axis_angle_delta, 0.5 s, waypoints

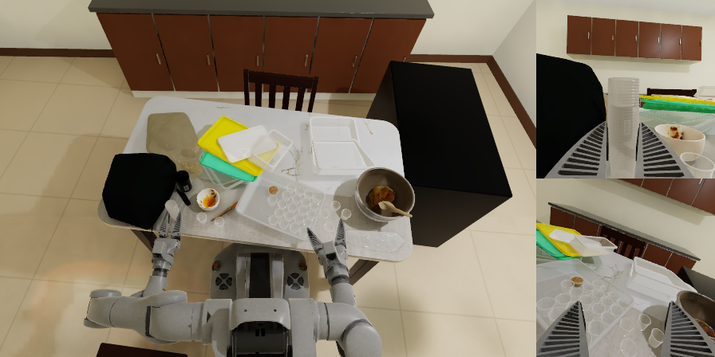R 371 -247 212, 94 4 -33, 15 -94 32, 119. L 479 374 84, 99 -9 8, -10 -100 0, 42. Camera -97 4 1322, 52 -3 -85, -1 -100 3

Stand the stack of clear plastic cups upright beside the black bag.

right gripper: 11.9
left position: 0.0 0.1 -1.9; rotation: 0.38 0.93 -0.02 0.2; gripper: 3.9
